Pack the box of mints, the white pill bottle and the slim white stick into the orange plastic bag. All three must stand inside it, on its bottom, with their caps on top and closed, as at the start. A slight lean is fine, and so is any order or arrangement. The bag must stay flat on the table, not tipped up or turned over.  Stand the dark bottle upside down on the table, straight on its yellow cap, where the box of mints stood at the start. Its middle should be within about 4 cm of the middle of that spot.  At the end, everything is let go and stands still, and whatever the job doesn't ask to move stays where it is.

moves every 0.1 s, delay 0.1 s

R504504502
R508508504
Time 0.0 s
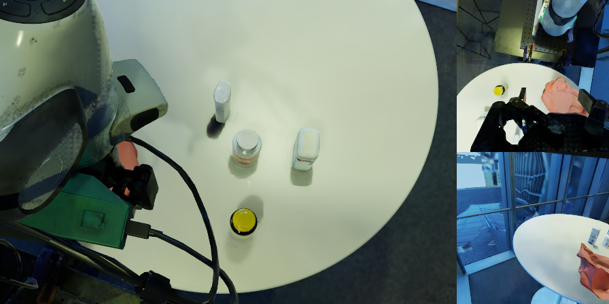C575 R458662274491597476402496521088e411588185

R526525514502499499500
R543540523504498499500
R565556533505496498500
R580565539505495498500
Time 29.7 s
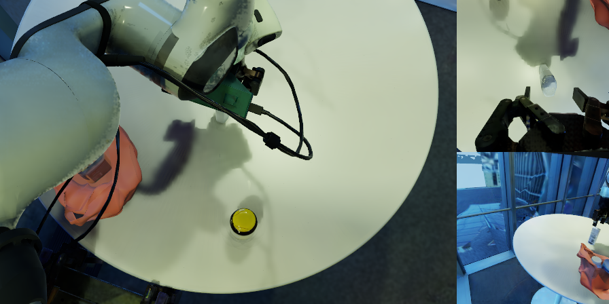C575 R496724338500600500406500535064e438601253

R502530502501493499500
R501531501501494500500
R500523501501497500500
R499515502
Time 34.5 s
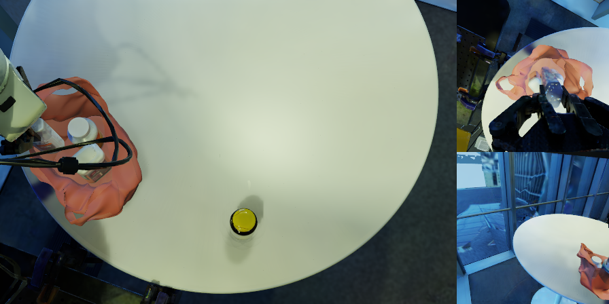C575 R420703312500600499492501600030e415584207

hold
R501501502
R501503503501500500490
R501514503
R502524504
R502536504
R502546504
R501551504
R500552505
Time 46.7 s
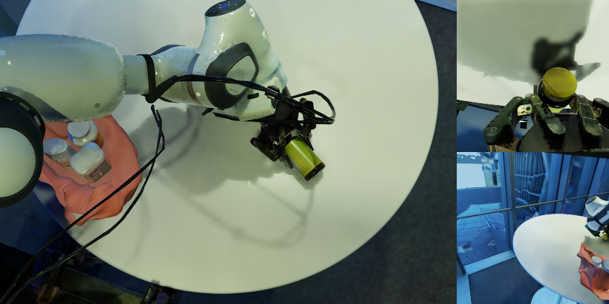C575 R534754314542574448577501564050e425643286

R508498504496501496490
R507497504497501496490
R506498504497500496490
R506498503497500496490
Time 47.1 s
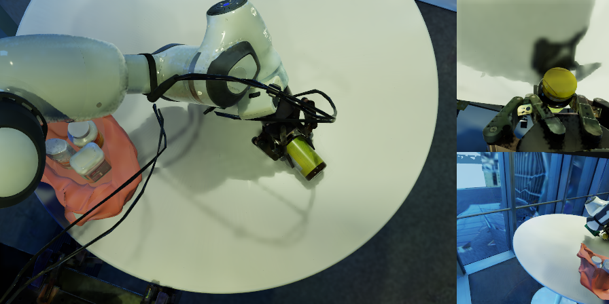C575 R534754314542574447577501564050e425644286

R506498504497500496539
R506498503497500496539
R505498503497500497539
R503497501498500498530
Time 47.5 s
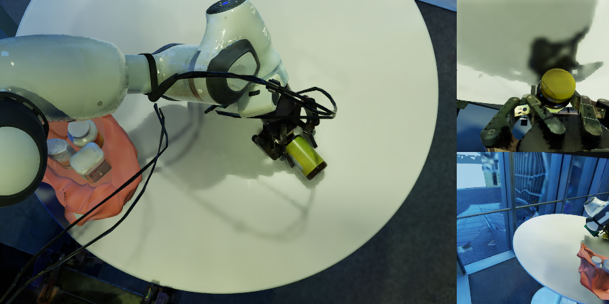C575 R535754315544572446577501564062e425645286

R502496501499500499521
R500495500500500500511
R499496499
R498497499
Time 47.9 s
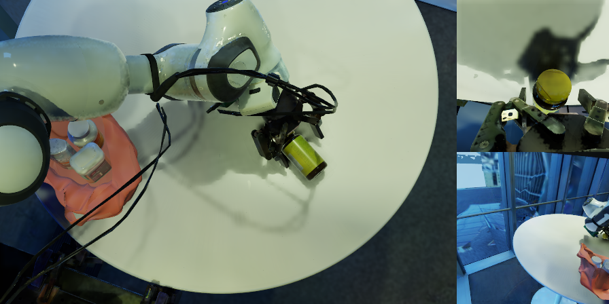C575 R537754315545570445577500564088e425647287

R497498499
R496499499
R496499499
R496499499
R496499499
R497499499
R497499498
R498500498
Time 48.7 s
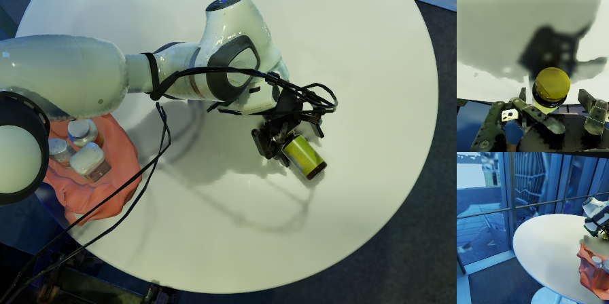C575 R536753315545571445577500564088e425647287

R498501498
hold
hold
hold
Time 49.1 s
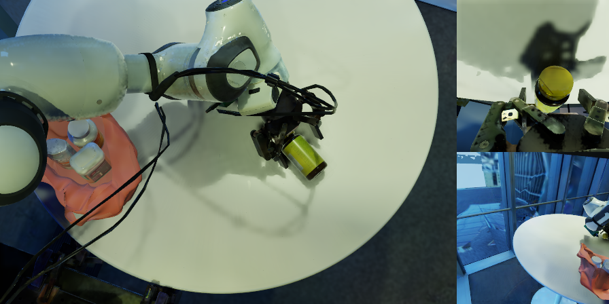C575 R536753314545571445578500563088e425646286

R500501502
R501501502
R501501502
R501501501
R501501501
R502501501
R502499501502500501500
R502498501503500502500
R501495501510500508500
R500493500517500514500
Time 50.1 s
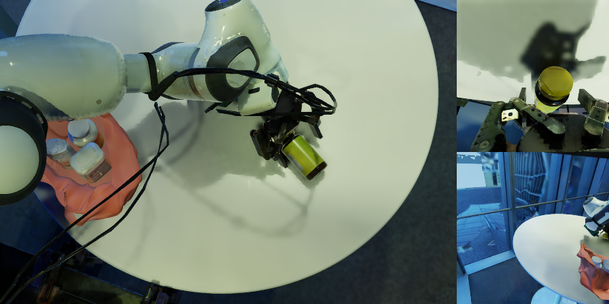C575 R536753315544572447577500564088e427643285

R498494499526501522500
R497493498532502528500
R495494498536502531500
R494494499538502532500
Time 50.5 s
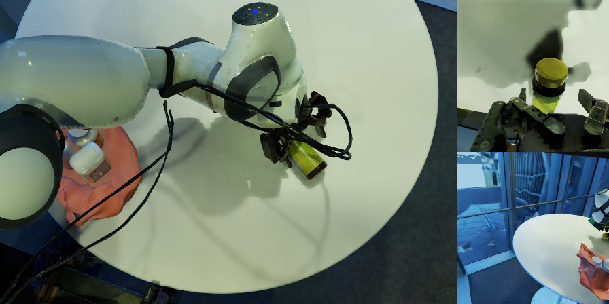C575 R537752315526591468576501565088e436632278

R492495500538501531500
R491496500538501531500
R492499500537501530500
R492501500537501530500
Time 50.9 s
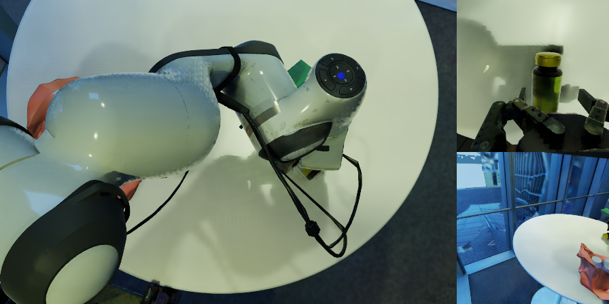C575 R537750315499600501576501565088e453620265

R492504500535501531500
R493506501534501530500
R496509504530501527500
R499515506526501524500
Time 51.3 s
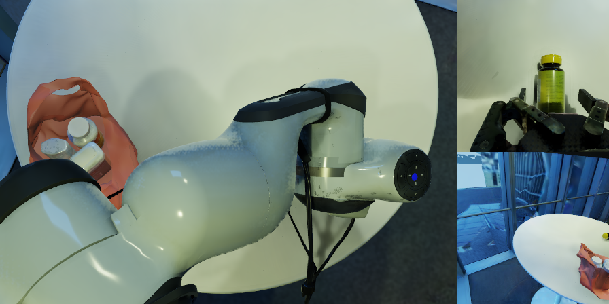C575 R535748313470589535576499565088e468618251

R500521508519501519500
R500525510514501514500
R500524510508501510500
R500521510504502507500
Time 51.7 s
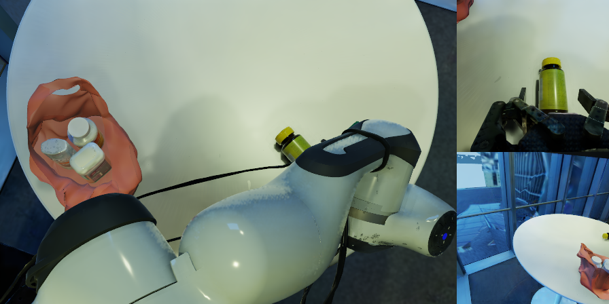C575 R534748313457574551575498566088e477623244

R501517508502502505500
R501515506501502504500
R501514504501502504500
R501514502500502504500
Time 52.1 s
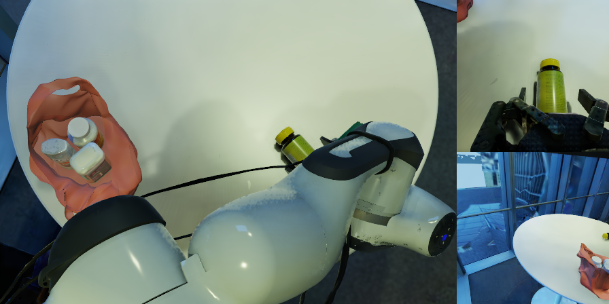C575 R534750315456572553575498566088e479626244

R501515500500502504500
R502512499500502503500
R502507498
R502501499
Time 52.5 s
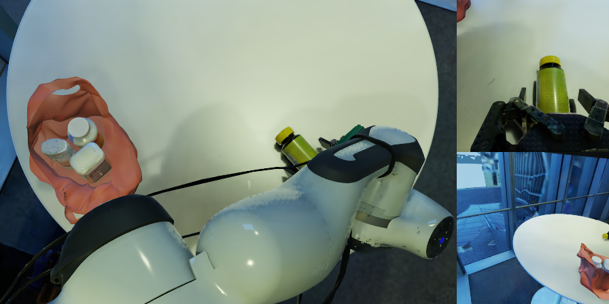C575 R534753315454570554576500565088e481629245

R501497500
R500496500
R499497500
R498498499
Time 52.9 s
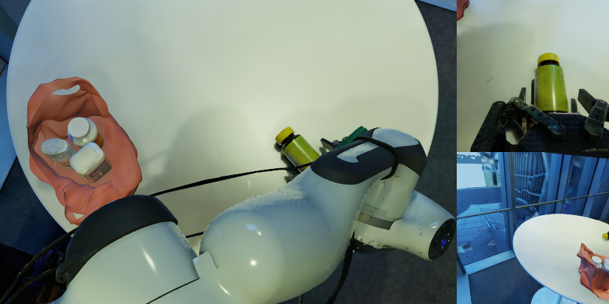C575 R535754315454570555576500565088e481630245

R497498499
R497498499
R497498499
R497498499
R497498499
R497498499499500500460
R498499498499500500460
R498499498499500500460
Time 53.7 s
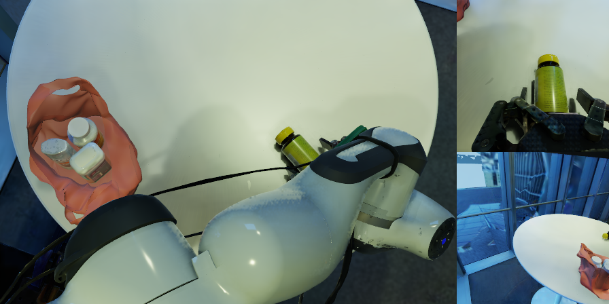C575 R535753316454570554576500565074e481630245

R499500498499500500460
R500501499499500500460
R501501499499500500460
R501501500500500499460
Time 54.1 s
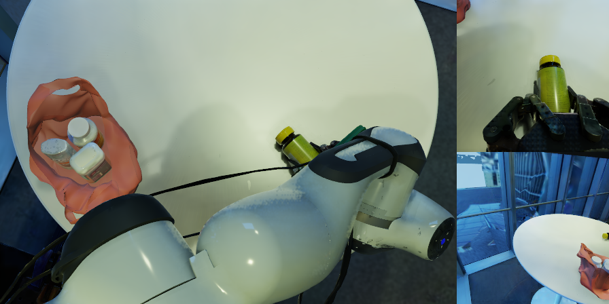C575 R534753315454570554577501564049e480629245

R501501500500499499460
R501496500498499498460
R501490500497499497490
R502472499490500491490
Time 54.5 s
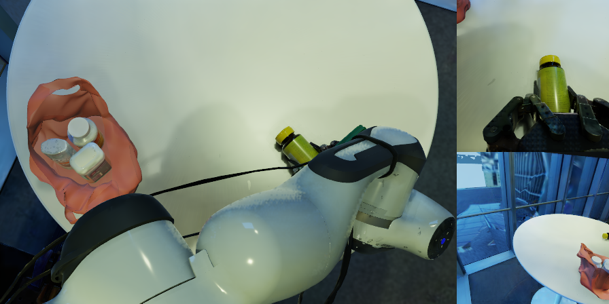C575 R534753315454571554576501565049e480628245

R502455499484500486490
R501452499476500479490
R498454500471500474490
R496470500468501471490
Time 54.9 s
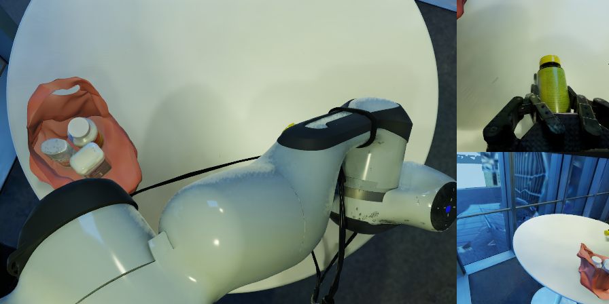C575 R537743315464584540576502565049e471620248

R495485498467501470490
R497498496467501470490
R500504494467500471490
R504505494467500471490
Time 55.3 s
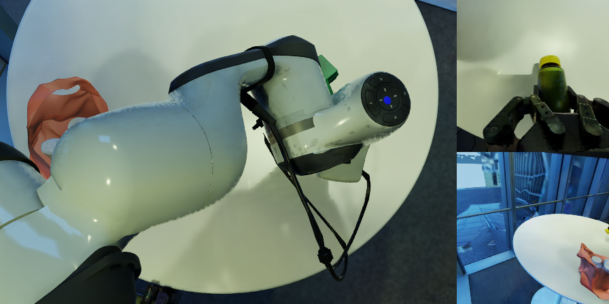C575 R535736315492599507577502564049e453611256

R508504495467500470490
R512505498467500469490
R514506500467499470490
R514508501469499473490
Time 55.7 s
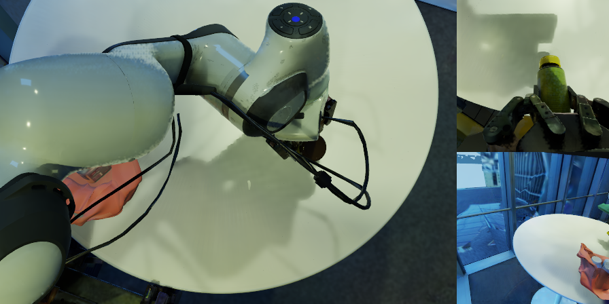C575 R533736313520595474578501563049e439614267

R516509503471499475490
R517511504477499480490
R517513504481499485490
R516514503487499490490
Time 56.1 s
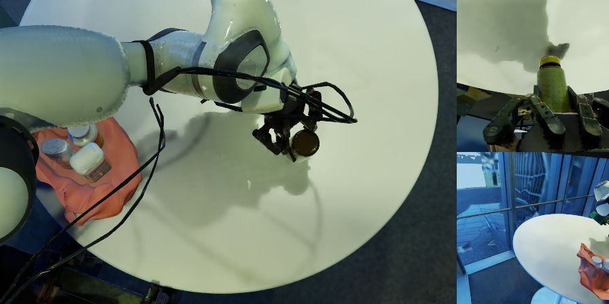C575 R533738313540577451578499563049e429626278

R514513503491499494490
R512510503494499497490
R510508503495499499490
R508506503496499499490
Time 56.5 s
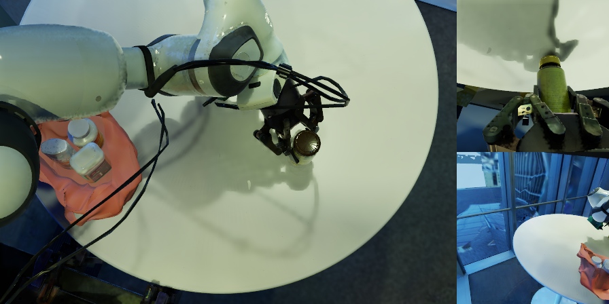C575 R535741313544573447578499563049e427632281

R506506503497499500490
R506505503497499500490
R506505503497499500490
R505505503497499500490
R505506503497499500490
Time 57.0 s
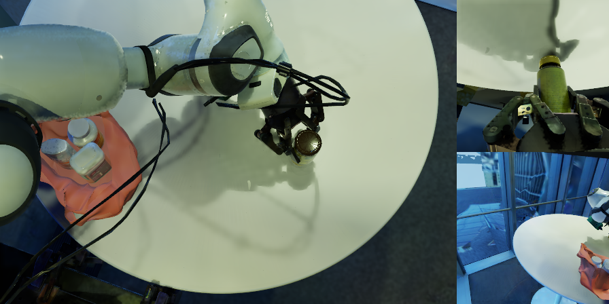C575 R535741313544572446578499562049e427633282

R505506502497499500490
R505505502
R503504501
R501502501
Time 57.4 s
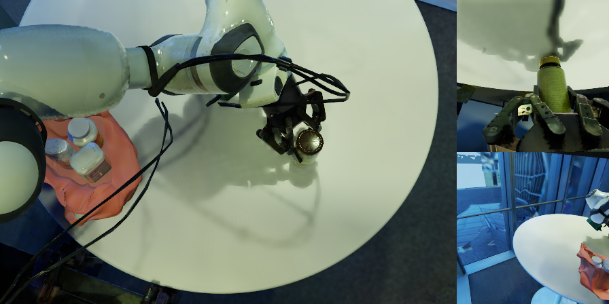C575 R537742313545570445578499563049e428635283

hold
R497500501
R497500501
R497500500
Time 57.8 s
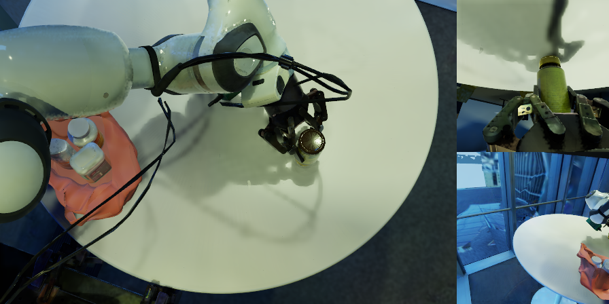C575 R538742314545570445578499563049e429636283

R497500500
R497500499
R497500499
R497499499
R497499499
R498500499
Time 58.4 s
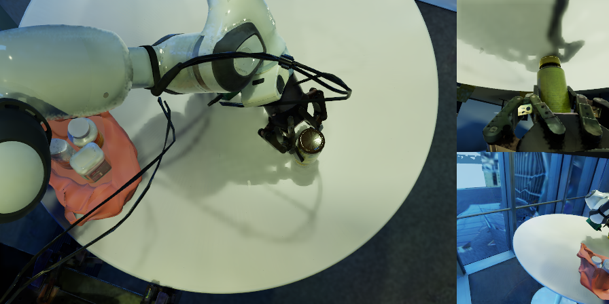C575 R537742314545570445577500563049e429636283

R498500498
R499500498
R499500498
R499500498
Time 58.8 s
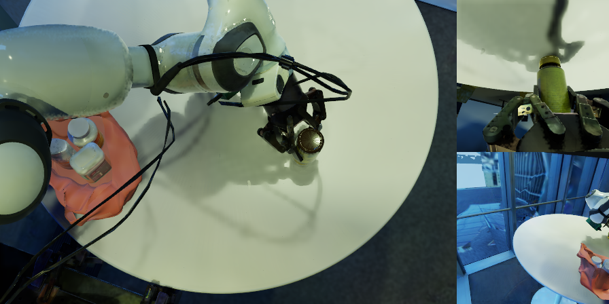C575 R537742314545571445578500563049e429635283

hold
hold
hold
hold
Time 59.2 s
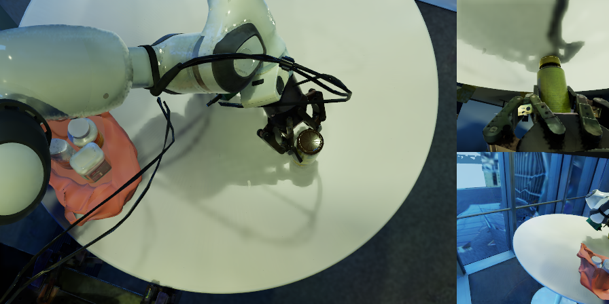C575 R537742314544571445578500563049e429635282

hold
R501499501500499500539
R501499501500499500539
R501499501500499500539
R501499501500500500530
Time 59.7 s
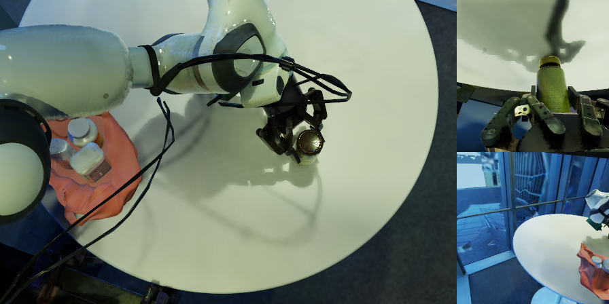C575 R537742314544571445578501563062e429635282

R501500500500500500521
R501500500500500500512
R500498501
R499497503
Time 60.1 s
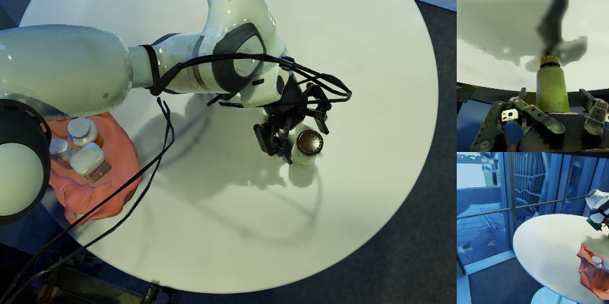C575 R537742314544571445577501563088e429635282

R494488509
R489480514
R482461521
R478445526
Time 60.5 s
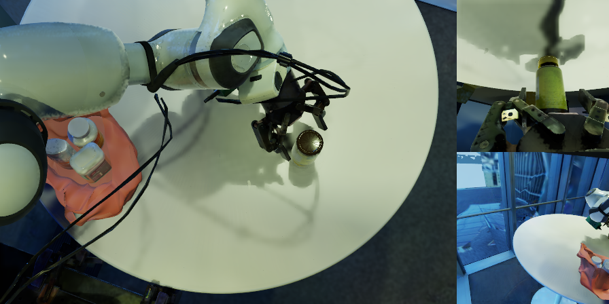C575 R535740316544571446577501564088e428633282

R479434526
R481431524
R487447516
R493465509
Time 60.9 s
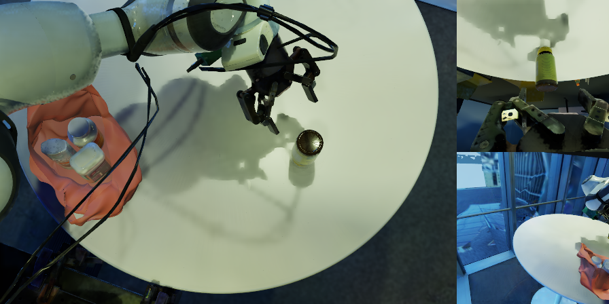C575 R528722324544572446577500564088e424627279

R499483503
R502494500
R503498499498500498500
R503499500
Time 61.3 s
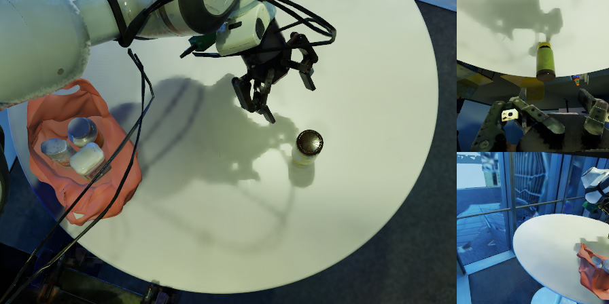C575 R527716325544573447577500564088e423623277

R503499500
R502499500
R502499500
hold
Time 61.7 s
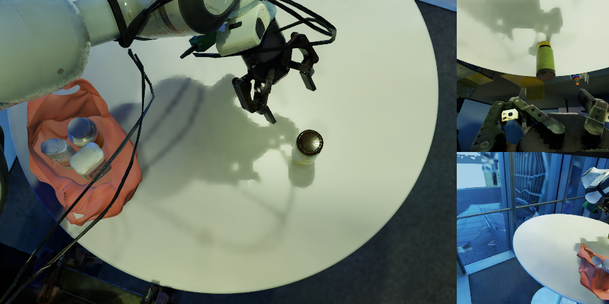C575 R527716325544572446577500564088e423624277

hold
R501500502
R501500502
hold
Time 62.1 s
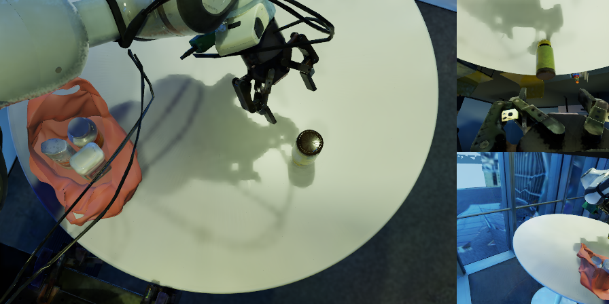C575 R527716325545571446577500564088e423624278

hold
hold
hold
hold
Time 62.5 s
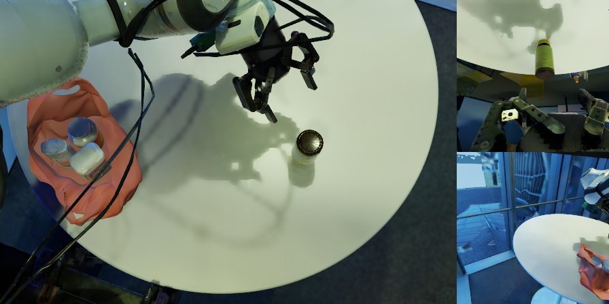C575 R527716325545570445577500564088e423625278

hold
hold
hold
hold
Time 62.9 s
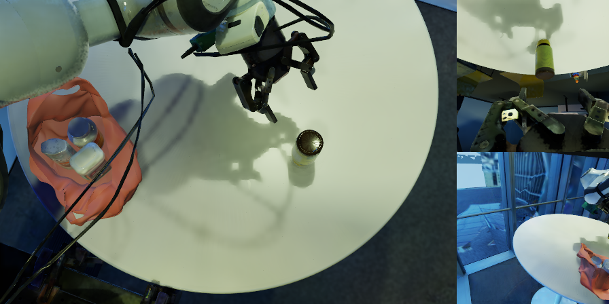C575 R527716325545570445577500564088e423625278

hold
hold
hold
hold
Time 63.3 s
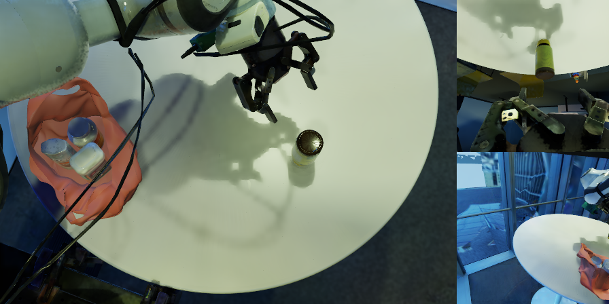C575 R527716325545570445577500564088e423625278

hold
hold
hold
hold
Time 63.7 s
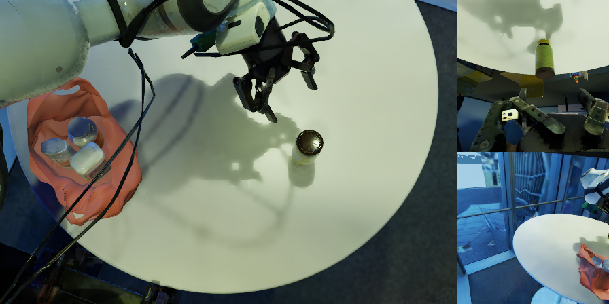C575 R528716325545570445577500564088e423625278

done
